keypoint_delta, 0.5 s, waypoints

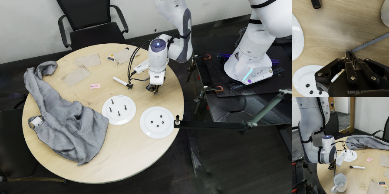R 53 897 606, 0 100 -1, 74 1 67, 11. Camera 925, 0 85 53, 100 0 0

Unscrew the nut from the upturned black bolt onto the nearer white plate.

R500473498509501509492501495
